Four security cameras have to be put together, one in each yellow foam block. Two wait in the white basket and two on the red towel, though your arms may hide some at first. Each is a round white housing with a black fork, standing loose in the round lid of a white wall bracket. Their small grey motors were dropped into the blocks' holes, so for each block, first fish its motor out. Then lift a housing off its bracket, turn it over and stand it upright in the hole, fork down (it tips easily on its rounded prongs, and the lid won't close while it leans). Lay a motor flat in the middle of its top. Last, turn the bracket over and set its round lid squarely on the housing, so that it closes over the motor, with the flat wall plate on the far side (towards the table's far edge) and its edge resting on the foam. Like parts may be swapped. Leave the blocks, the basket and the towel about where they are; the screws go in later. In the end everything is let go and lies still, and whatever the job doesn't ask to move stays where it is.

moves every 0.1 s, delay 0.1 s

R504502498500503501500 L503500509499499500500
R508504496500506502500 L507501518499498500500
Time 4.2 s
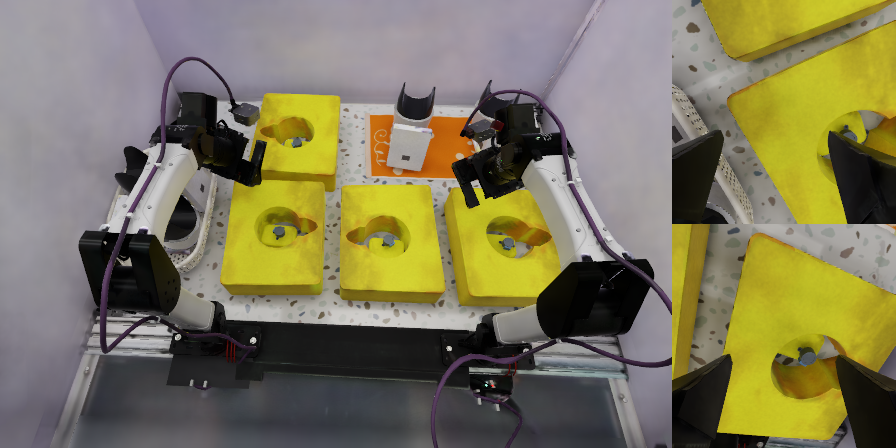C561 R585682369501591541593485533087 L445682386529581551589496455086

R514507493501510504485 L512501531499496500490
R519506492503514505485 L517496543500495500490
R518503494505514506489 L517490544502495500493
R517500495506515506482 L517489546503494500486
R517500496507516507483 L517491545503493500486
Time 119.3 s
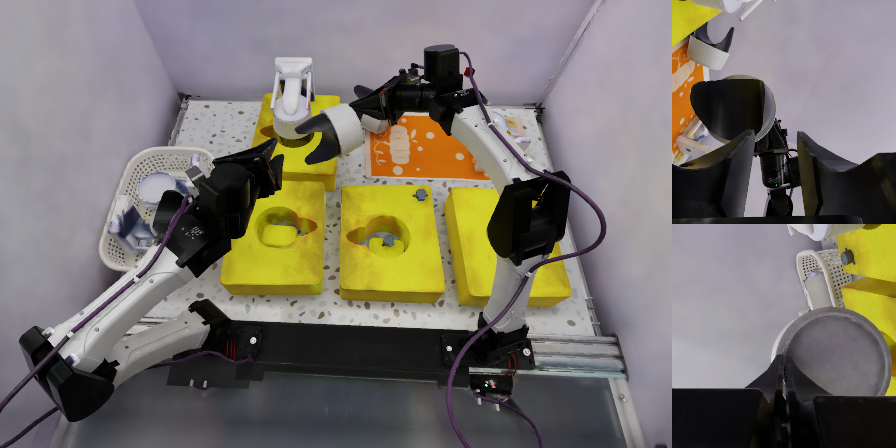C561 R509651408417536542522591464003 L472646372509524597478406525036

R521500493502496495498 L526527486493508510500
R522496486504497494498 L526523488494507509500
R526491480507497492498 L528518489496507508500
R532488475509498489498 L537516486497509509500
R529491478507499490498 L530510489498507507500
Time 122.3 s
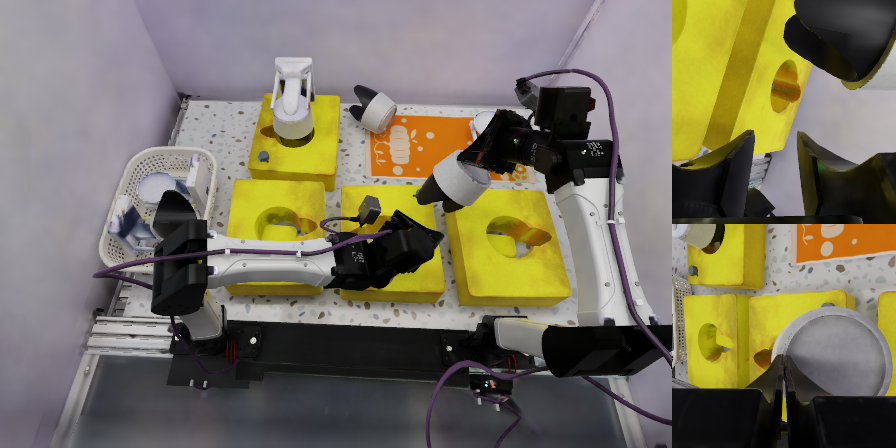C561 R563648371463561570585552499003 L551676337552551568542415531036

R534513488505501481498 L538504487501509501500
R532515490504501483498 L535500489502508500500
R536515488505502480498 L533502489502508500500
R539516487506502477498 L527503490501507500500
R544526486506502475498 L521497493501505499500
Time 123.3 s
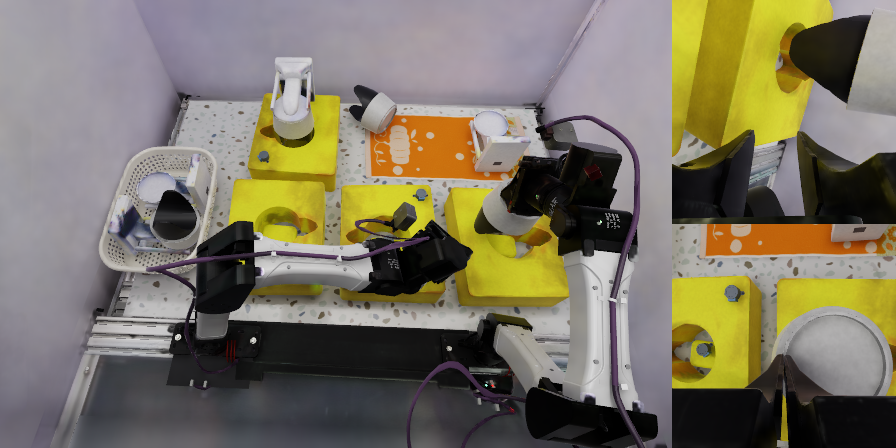C561 R584658356490560580599514501003 L565682333557554562550417526036

R521515505503501488498 L506493498
R518510506502501490498 L504495499
R516509507502501491498 L502497500
R515508507502501492498
R514510506501501493498
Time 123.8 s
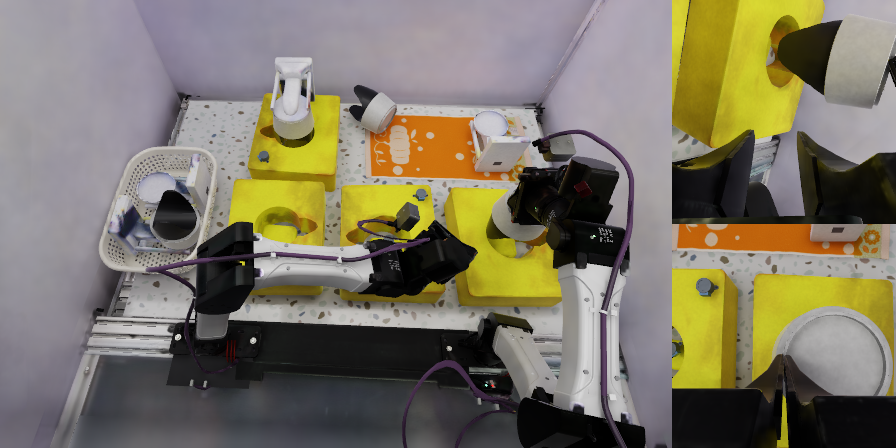C561 R589662355496558581600504502003 L567680332559552562548416525036

R514510505501502493498
R514508505501502493498
R512507506501501494498
R510504507500501496498
R509503508500501496498
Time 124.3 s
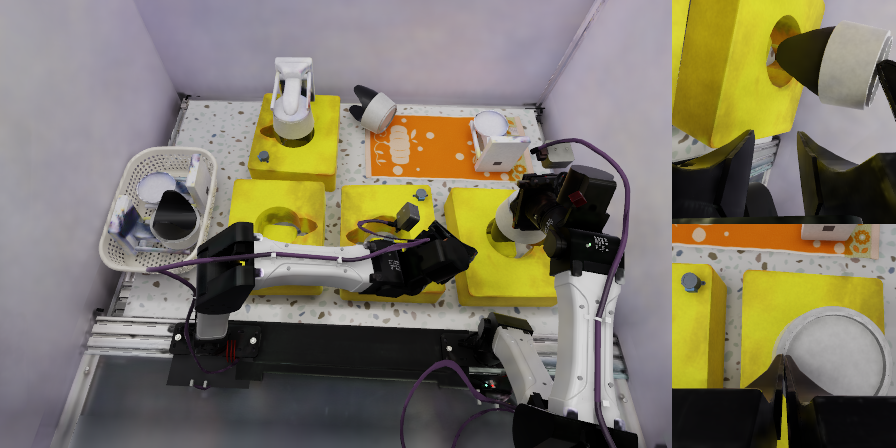C561 R591664354499557582600500501003 L567680332559552562548416525036

R507503508500501497498
R507503508
R507504508
R506504507
R505504505
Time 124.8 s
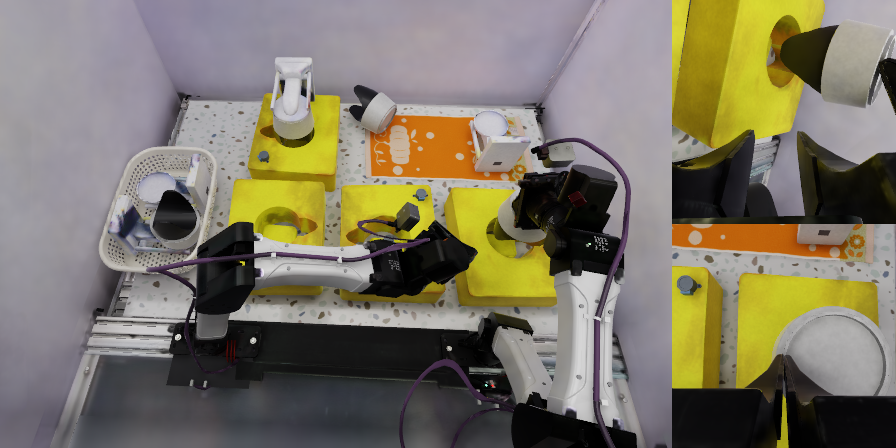C561 R592664355500556583600498501003 L567680332559552562548416525036

R503502502
hold
hold
hold
hold
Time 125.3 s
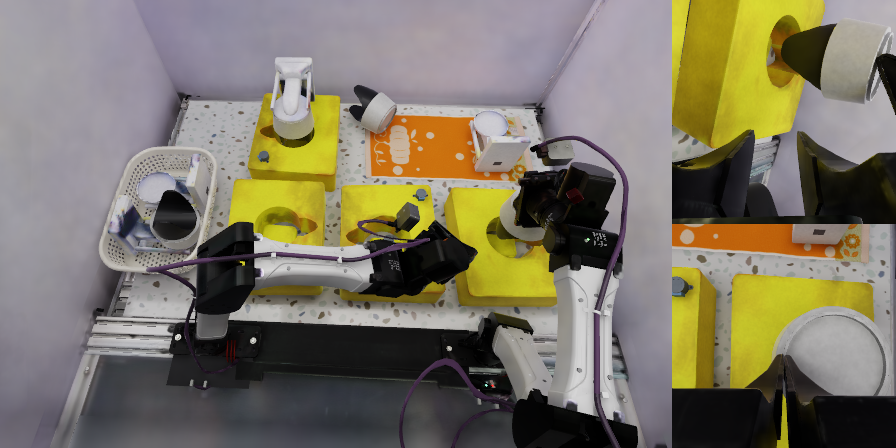C561 R593665356502557582600496500003 L567680332559552562548416525036

hold
R502499501498500504498
R505498503497500508498
R504502502497500508498
R497503501499497506498
R490504501502495504498
R490508502504495502498
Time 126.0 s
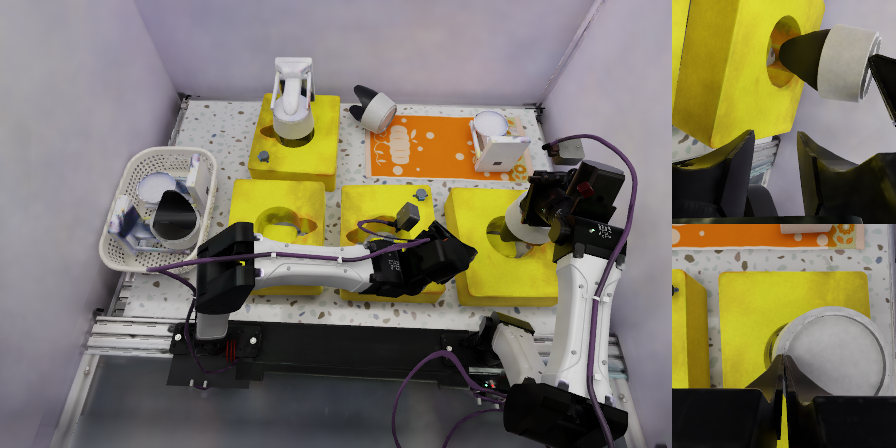C561 R597668357503560580600501495003 L567680332559552562548416525036

R491515502504495502498
R492517502503496502498
R492513502503496502498
R492509503503496501498
R493506503503496501498
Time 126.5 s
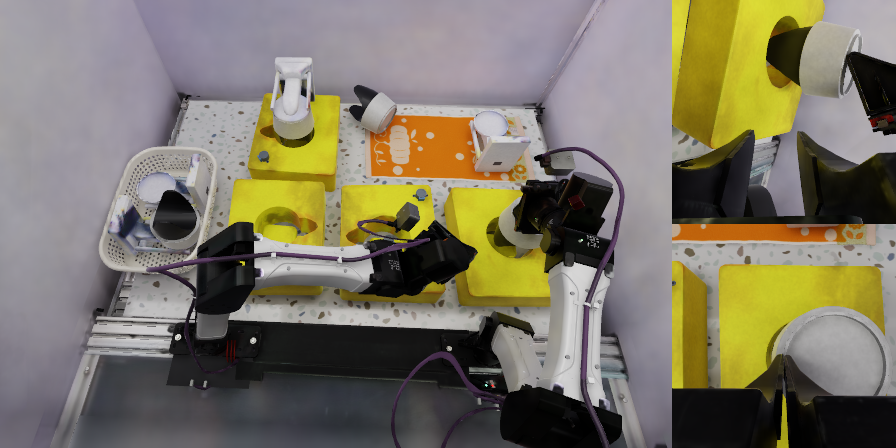C561 R596674356502559581600502497003 L567680332559552562548416525036

R494505503502497501498
R496504504502497501498
R495504504502497501498
R495506504501497501498
R495508504501497501498
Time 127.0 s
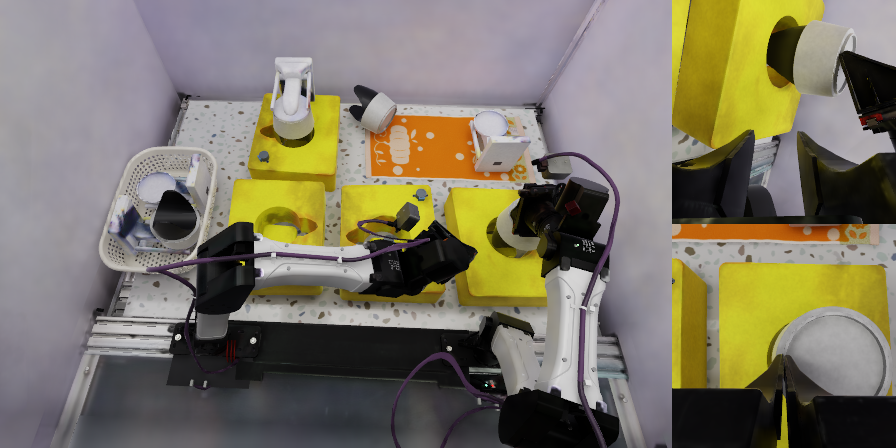C561 R596676356501558582600502497003 L567680332559552562548416525036

R495511503
R495513501499498501498
R495514499497498502498
R495512499496498502498
R496507499498498502498
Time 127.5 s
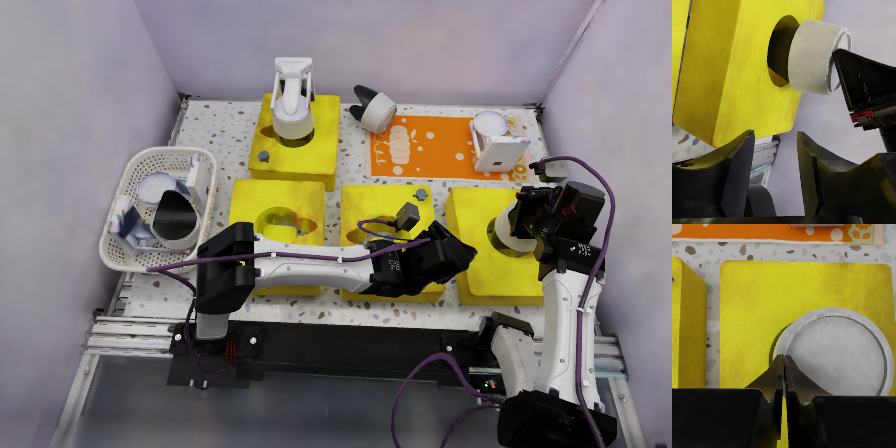C561 R595678356500557582600502498003 L567680332559552562548416525036

R496505499
R496504499
R495503499
R495503499
R495503499
R496502499
R497502499
R497502499
R497502499
R497502499
R498501499
R498501499
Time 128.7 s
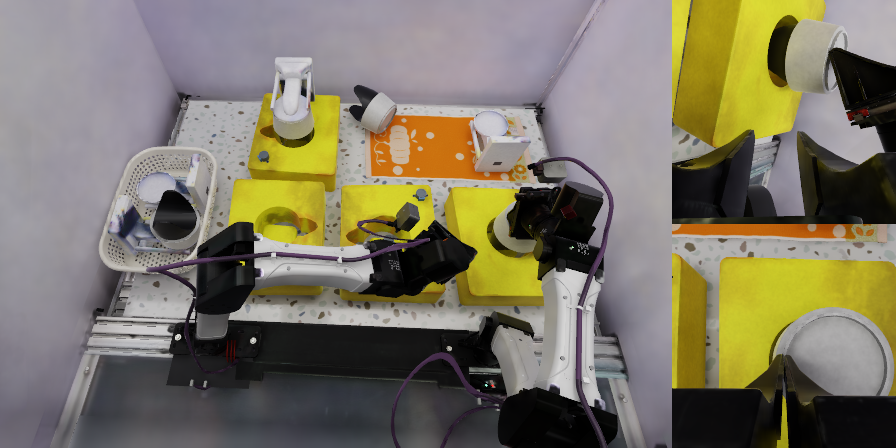C561 R595679356499558582600503499003 L566680332559552562548416525036

R498501499
R498501499
R499501499
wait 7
R499501498
R499501498
R499501497500500500498
R500501497
R500501496501500500498
R500501496
R499502497
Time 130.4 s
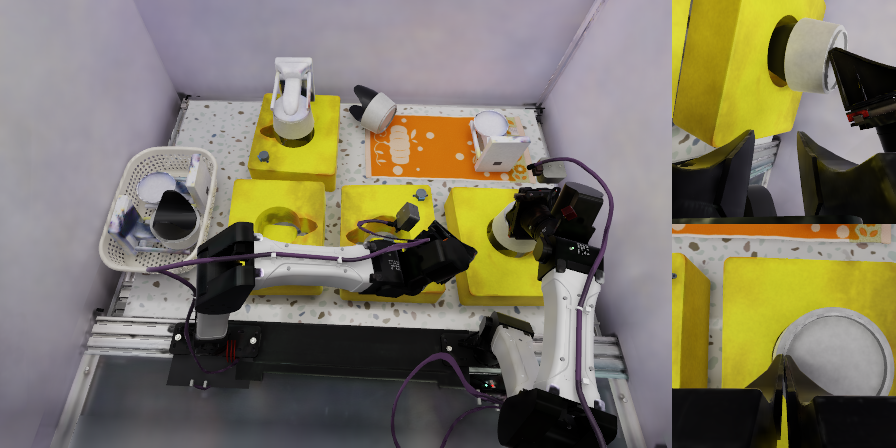C561 R594679356498557582600504500003 L566680332559552562548416525036

R501502498
R502502498
R502501499
R502501499
R502501499
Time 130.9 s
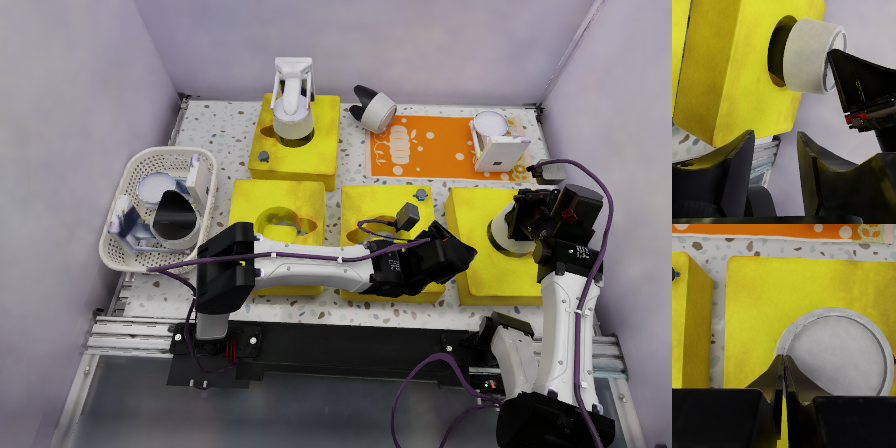C561 R594679356497557582600504501003 L566680332559552562548416525036

R502501499
R502501499
R502501500
R502501500
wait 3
R502501500500501499514 L493497504500501502500
R501501500500501499511 L485495508500502504500
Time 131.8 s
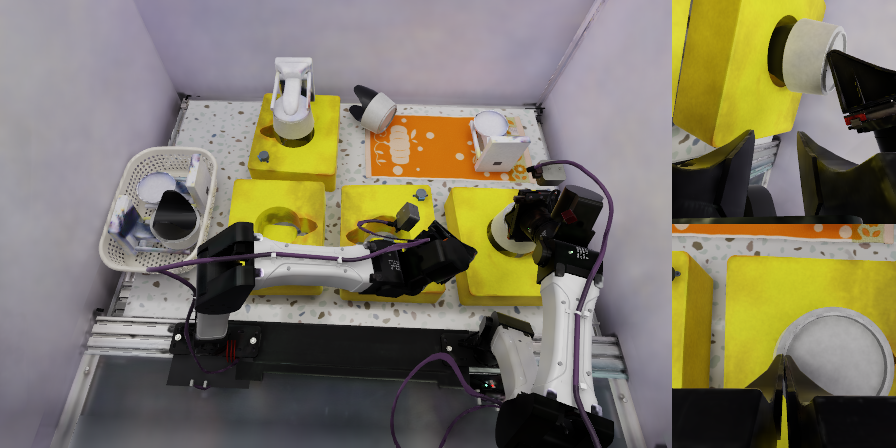C561 R594679356497557582600504501003 L566680332559552562548416525036

R501501500500501499509 L473491514500503507500
L462486518501504508500
L459482519501504508500
R501498500501501500500 L454488518501504509500
R501495499503501499500 L453500515500506512500
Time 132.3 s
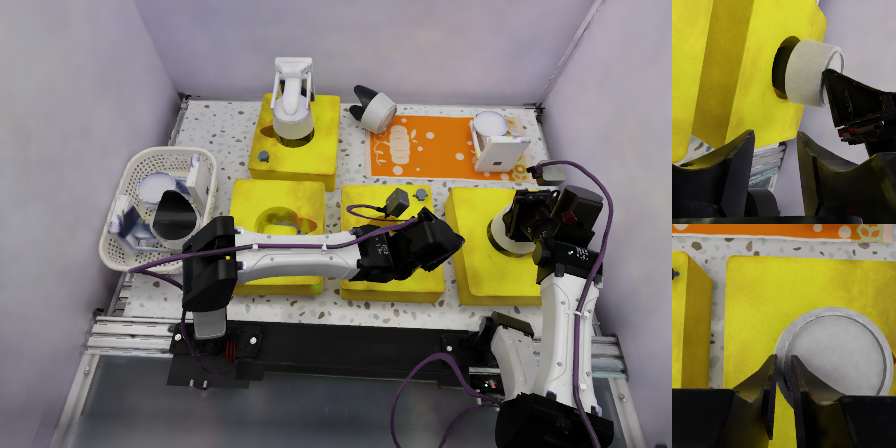C561 R594680355497557582600504501013 L559675338556554562552418524036

R501493498504501499500 L449512515499507515500
R500492499504501499500 L458514512498506514500
R500490500504501499500 L458512511498506513500
R500488500505500499500 L458511509498507513500
R500486499505500499500 L452512511498507514500
